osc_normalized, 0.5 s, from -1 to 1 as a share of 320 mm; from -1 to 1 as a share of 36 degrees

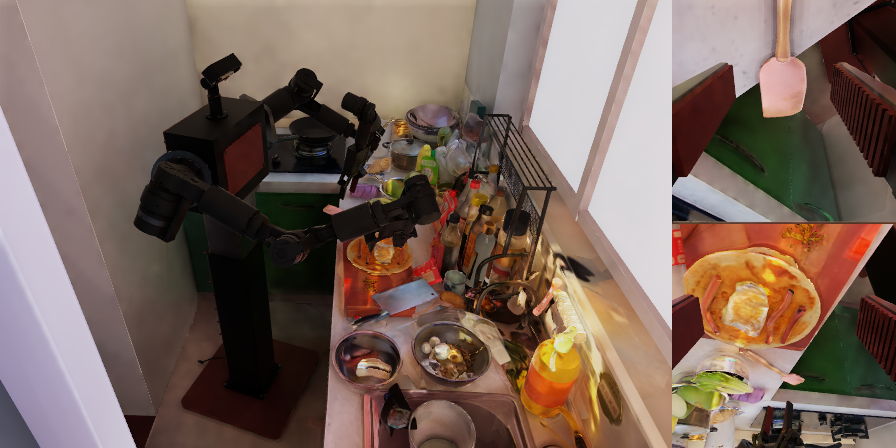R 511 -84 197, -28 41 -87, -83 -56 0, 85. L 257 308 111, -23 7 -97, -32 -95 1, 57. Camera 781 -1239 1084, -28 77 -56, 94 35 0

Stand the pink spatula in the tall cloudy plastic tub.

[0.000, 0.000, 0.000, 0.000, 0.000, 0.000, -0.99, -0.004, -0.002, -0.078, -0.008, 0.009, -0.011, 0.39]
